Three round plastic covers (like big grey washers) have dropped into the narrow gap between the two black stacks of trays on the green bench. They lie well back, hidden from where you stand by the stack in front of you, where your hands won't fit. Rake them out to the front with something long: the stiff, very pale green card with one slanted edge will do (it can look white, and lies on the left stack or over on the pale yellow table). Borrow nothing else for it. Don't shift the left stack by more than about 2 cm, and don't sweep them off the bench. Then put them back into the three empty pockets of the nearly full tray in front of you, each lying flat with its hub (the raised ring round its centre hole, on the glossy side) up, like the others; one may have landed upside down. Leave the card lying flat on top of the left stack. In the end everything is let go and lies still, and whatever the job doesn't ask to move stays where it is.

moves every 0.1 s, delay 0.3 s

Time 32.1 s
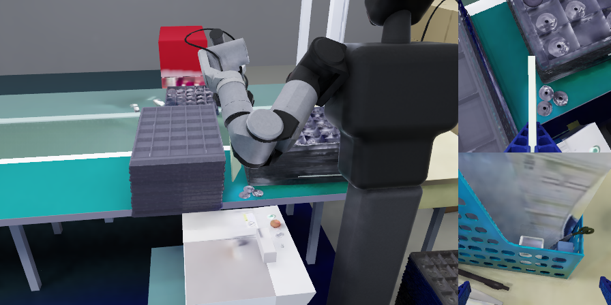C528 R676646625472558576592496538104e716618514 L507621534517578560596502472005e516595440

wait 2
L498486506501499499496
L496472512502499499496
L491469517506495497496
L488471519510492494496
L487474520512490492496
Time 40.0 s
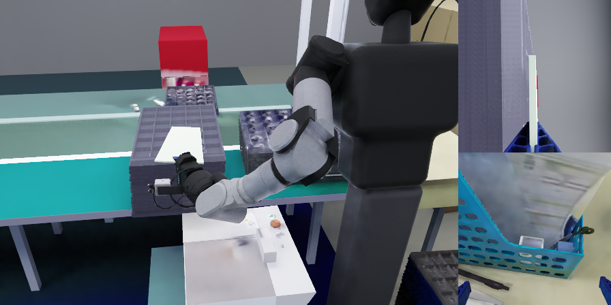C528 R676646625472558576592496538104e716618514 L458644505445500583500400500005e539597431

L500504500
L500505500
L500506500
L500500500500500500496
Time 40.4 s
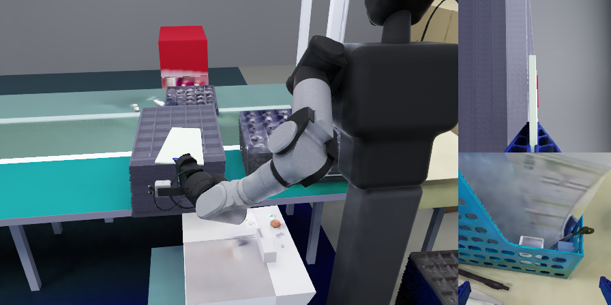C528 R676646625472558576592496538104e716618514 L458645505445500583500400500005e538598432

hold
hold
hold
hold
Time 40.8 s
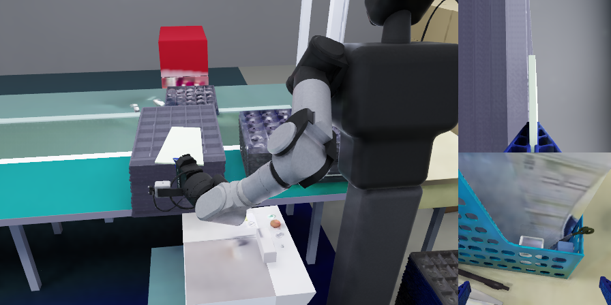C528 R676646625472558576592496538104e716618514 L458645505445499583500400499005e538599432

L500501500500500500518
L500501500500500500518
L500501500500500500513
hold
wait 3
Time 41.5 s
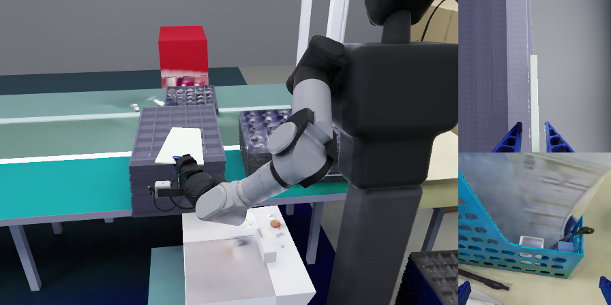C528 R676646625472558576592496538104e716618514 L458645505445499583500400499021e539599432

L511500491
L522500481
L528501475
L528500476
L522500480
L516497485
L514493487
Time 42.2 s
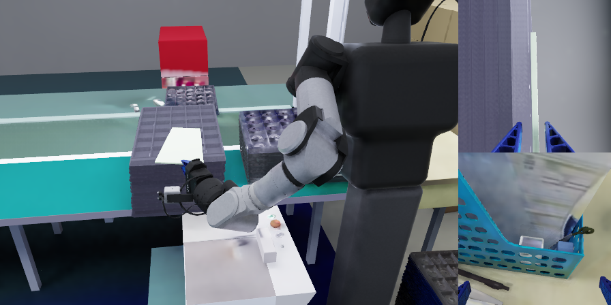C528 R676646625472558576592496538104e716618514 L466645498445499583500400499021e544597430

L508490497
L502489507
L499492520
L498496523e495497500
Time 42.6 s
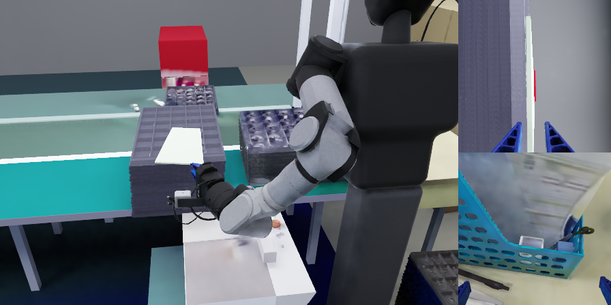C528 R676646625472558576592496538104e716618514 L473643492445499583500400499021e549593428

L499497523e493499500
L501499513
L500500510
L499500511
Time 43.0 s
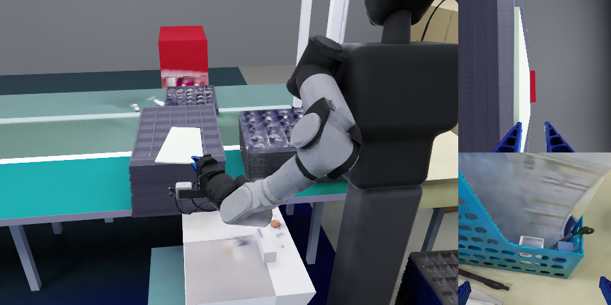C528 R676646625472558576592496538104e716618514 L473641499444499583501400499021e550591428

L499499513
L499498510
L499498508
L499499506
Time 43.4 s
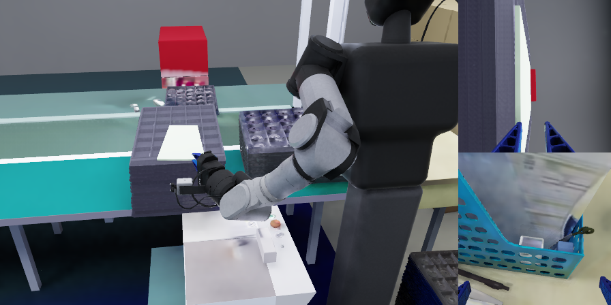C528 R676646625472558576592496538104e716618514 L473641504445499583500400499021e549592428

L499499506
L499499506
L499498506e494498500
L499499504e494497500
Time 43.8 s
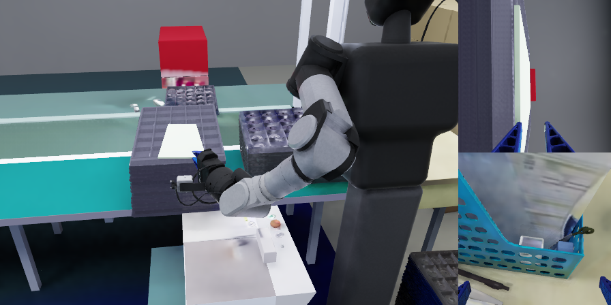C528 R676646625472558576592496538104e716618514 L473641506445499584500400499021e549593428

L501500503
hold
hold
hold
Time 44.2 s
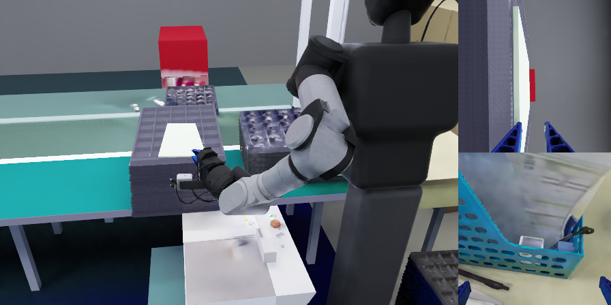C528 R676646625472558576592496538104e716618514 L472641509445499583500400499021e547592428

hold
L508501488500500500525
L515503475500500499525
L520511472498501495514
L522515477496502491500
L523519486495504487500
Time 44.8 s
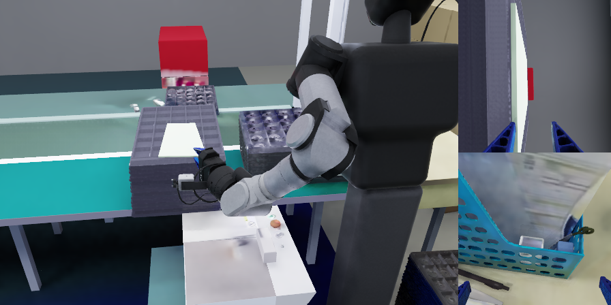C528 R676646625472558576592496538104e716618514 L474641506445498584500400498038e548591428

L522521492494505484500
L522522496494505483500
L523521496494505483500
L523521496494505483500
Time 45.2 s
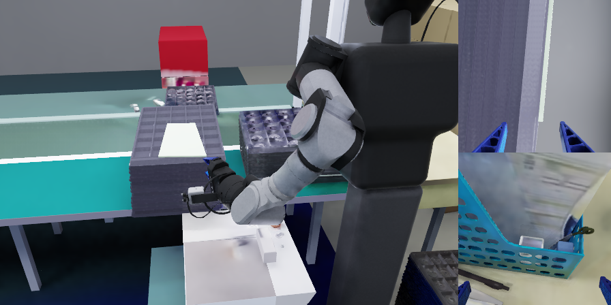C528 R676646625472558576592496538104e716618514 L483647498449511585485401504045e549584427

L523522496494505483500
L523522498494505482500
L523522499494504482500
L524521505493503483500
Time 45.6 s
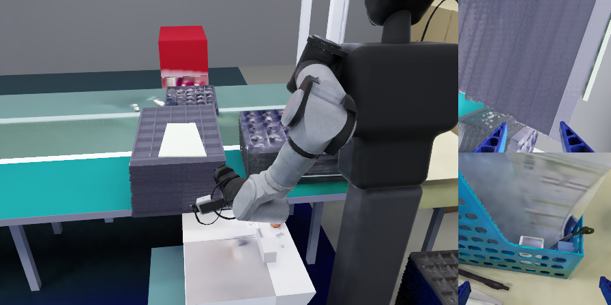C528 R676646625472558576592496538104e716618514 L492656497460529587462408513045e543577427

L524521510493501483500
L523519517492499483500
L522518521491498484500
L514509515495499491500
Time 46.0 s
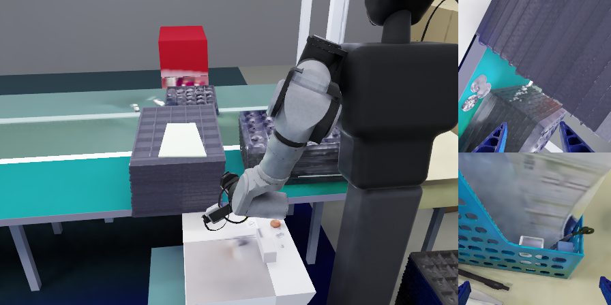C528 R676646625472558576592496538104e716618514 L501665497474546585441423524045e536572428

L513508517495499492500
L516514522492497488500
L514508522495498491500
L514508521495498491500
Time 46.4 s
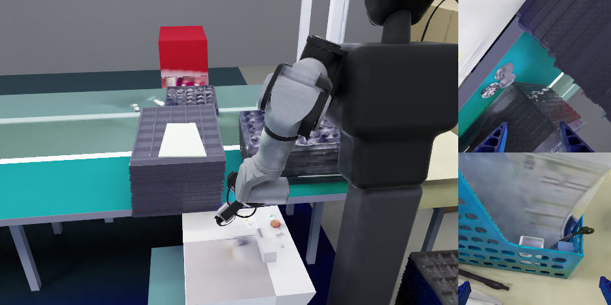C528 R676646625472558576592496538104e716618514 L508672504481559578428438530045e531569430

L516513524492496489500
L513508522495498492500
L513507523496498491500
L515514524492496488500
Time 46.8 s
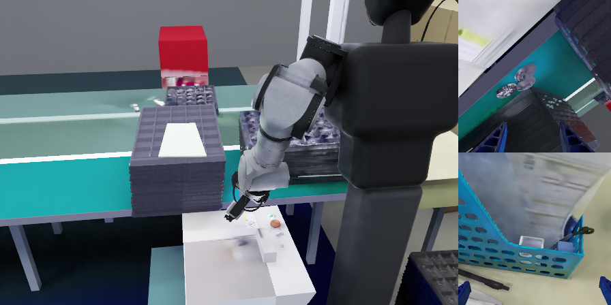C528 R676646625472558576592496538104e716618514 L515678511488570570418453532045e529571431

L512508523495498491500
L512507523495497492500
L514513525492495489500
L511506524496497492500
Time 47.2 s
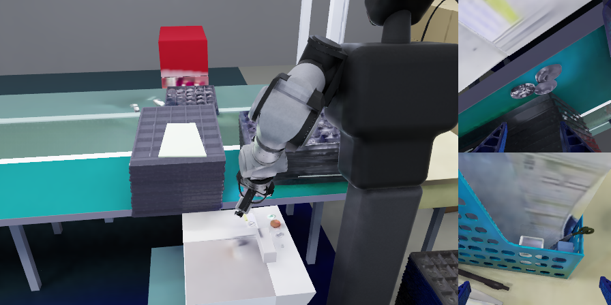C528 R676646625472558576592496538104e716618514 L521682520496578563411469533045e528579431

L505505522495494494500
L503509523491489492500
L499504530492487493500
L493502527492487495500
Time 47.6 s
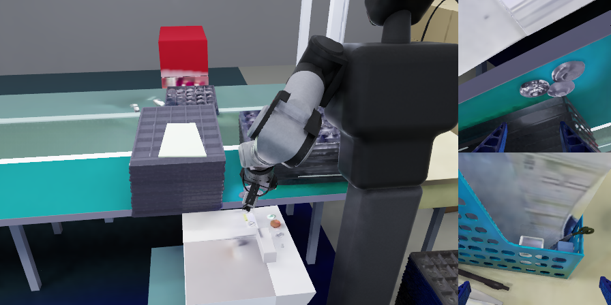C528 R676646625472558576592496538104e716618514 L525687527503584554406484529045e528591433

L492502524491486496500
L491501523490486497500
L492501523491486499500
L491501523491485500500
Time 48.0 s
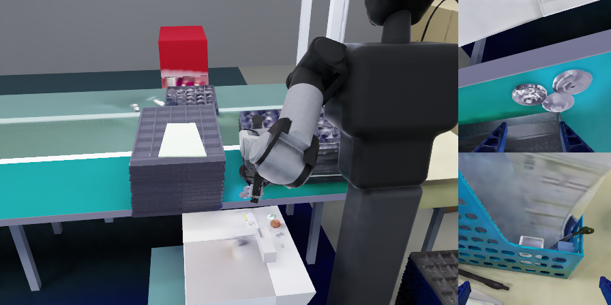C528 R676646625472558576592496538104e716618514 L524690536502591542401497512045e529609441

L494502520492486498500
L494501519494489498500
L495502512495492499500
L497504509497496500500
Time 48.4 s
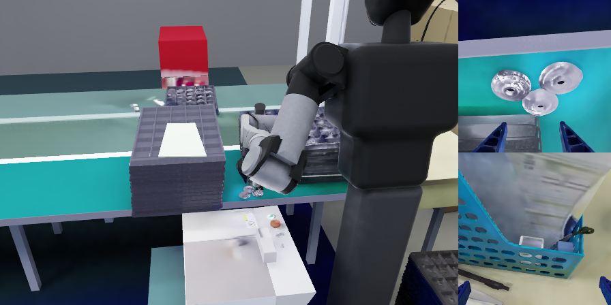C528 R676646625472558576592496538104e716618514 L521691544497596528400500490045e526624455

L499507505
L499507503499498500500
L499506502
L499505503
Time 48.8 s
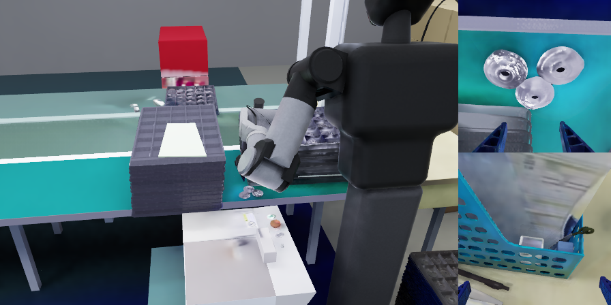C528 R676646625472558576592496538104e716618514 L520692548496598521402500481045e524630465

L499505503499499500500
L498505503
L499504502499498499500
L499502501
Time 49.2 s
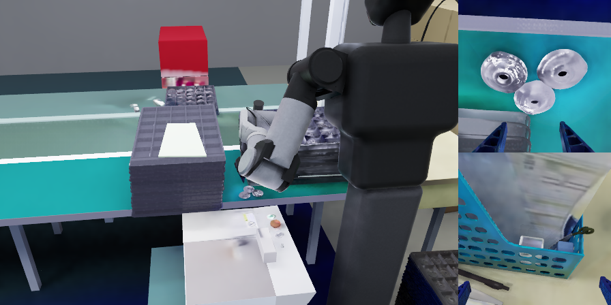C528 R676646625472558576592496538104e716618514 L519694549496598520402500480045e524631467

Le496498500
hold
hold
hold
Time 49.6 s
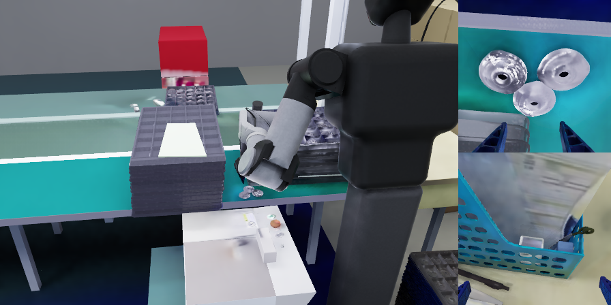C528 R676646625472558576592496538104e716618514 L519696550496598519402500478045e524632468

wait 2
L500503500500500500505
L500505500500500500505
L500505499
L499505499
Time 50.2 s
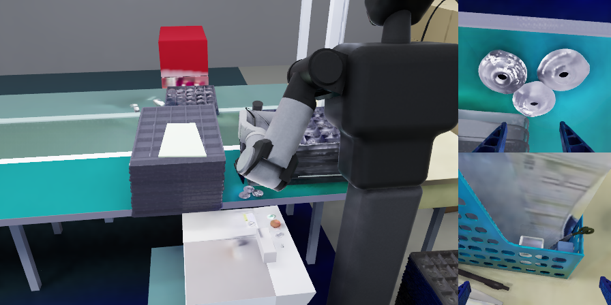C528 R676646625472558576592496538104e716618514 L519696550496598519403500478045e523631468

L499505499
L500506499
L500506499
L500504499
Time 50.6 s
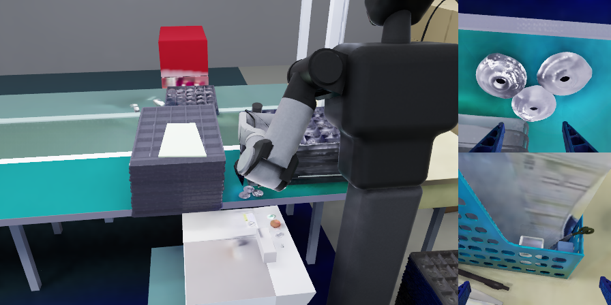C528 R676646625472558576592496538104e716618514 L519698550496598519403501478049e524631468

L500504499
L500505500
L500504499
L500504500
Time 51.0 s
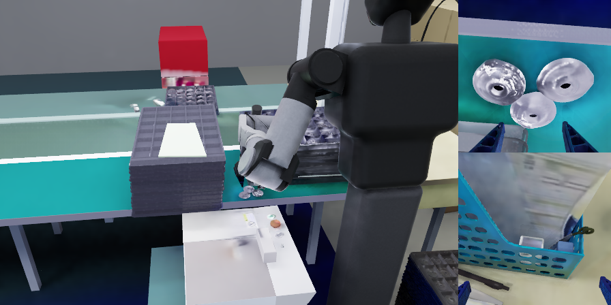C528 R676646625472558576592496538104e716618514 L519699550496598519403501478049e524631468

L500505500
L500505500
L500504500
L500503500
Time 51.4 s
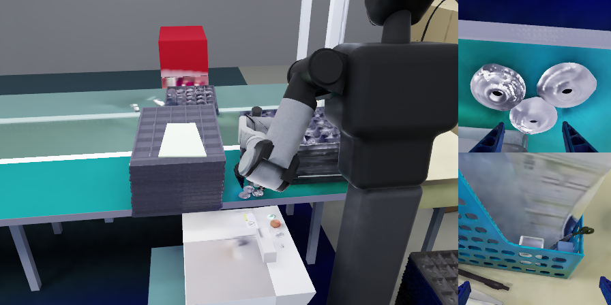C528 R676646625472558576592496538104e716618514 L519701550496598519403501478049e525632468

L500503500
L499504500
L500500500
L500500500
